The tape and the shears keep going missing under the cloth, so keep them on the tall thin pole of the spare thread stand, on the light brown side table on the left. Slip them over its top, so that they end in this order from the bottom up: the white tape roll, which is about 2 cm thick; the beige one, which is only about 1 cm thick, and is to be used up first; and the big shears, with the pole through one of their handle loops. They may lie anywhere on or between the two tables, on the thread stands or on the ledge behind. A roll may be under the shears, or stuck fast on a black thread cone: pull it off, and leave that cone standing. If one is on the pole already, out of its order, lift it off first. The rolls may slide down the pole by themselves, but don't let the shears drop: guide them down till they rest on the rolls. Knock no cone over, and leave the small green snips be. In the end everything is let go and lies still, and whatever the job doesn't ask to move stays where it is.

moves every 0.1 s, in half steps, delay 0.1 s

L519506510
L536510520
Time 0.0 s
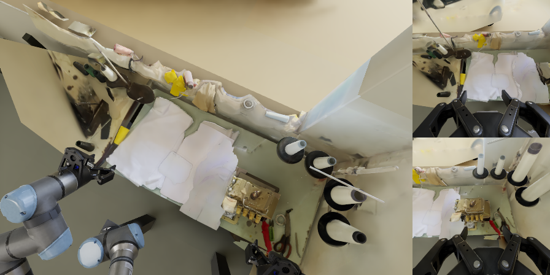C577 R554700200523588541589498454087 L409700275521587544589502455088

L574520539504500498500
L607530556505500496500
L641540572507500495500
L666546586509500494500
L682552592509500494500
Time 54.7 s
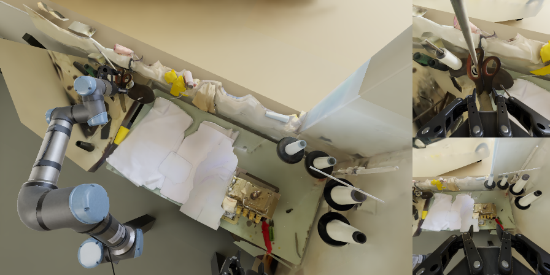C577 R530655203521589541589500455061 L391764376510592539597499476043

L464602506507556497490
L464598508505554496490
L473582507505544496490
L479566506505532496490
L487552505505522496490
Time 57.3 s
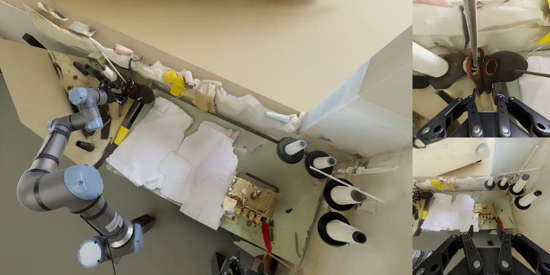C577 R530655203521589541589500455061 L385786378527588538584498445043

L500506500
L500506500
L500500500
hold
hold
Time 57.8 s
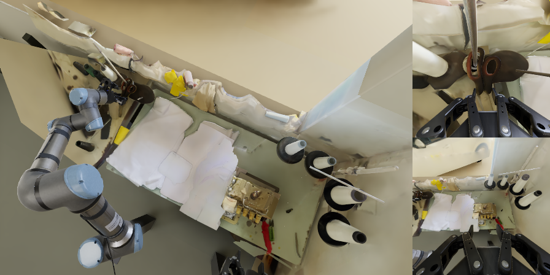C577 R530655203521589541589500455061 L385787378527588538584498445043

hold
L500498500500500500514
L500498500500500500514
L500498500500500500514
L500498500500500500514
L497478497500500500514
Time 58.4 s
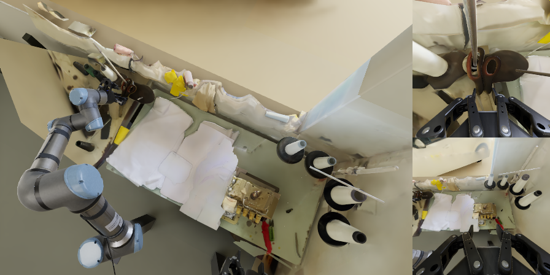C577 R530655203521589541589500455061 L385787378527588538584498445057

L495460493
L489430483
L485408474
L480388461
L475374450
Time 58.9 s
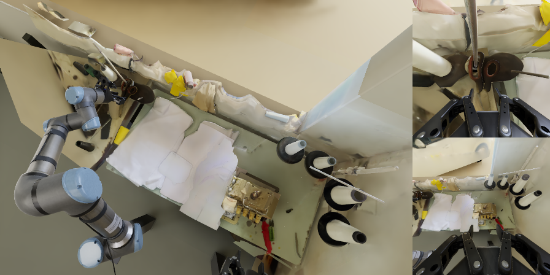C577 R530655203521589541589500455061 L384778376527588538584498445057

L478388451
L480406456
L487436468
L492462480
L497480488
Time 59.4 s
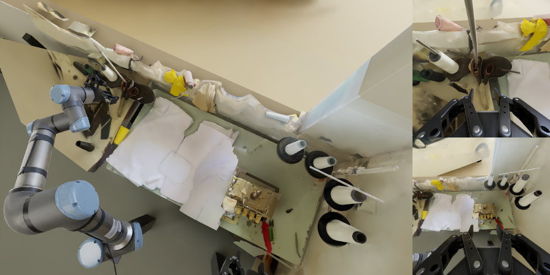C577 R530655203521589541589500455061 L381763369527588538584498445057

L499492492
L500498496
hold
hold
hold
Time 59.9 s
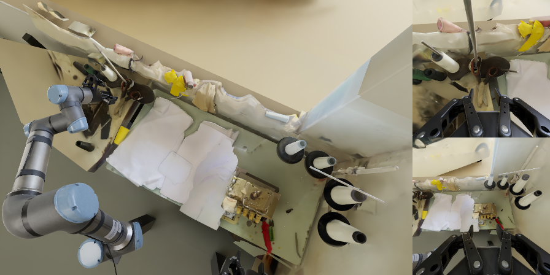C577 R530655203521589541589500455061 L380762368527588538584498445057

hold
hold
hold
hold
hold
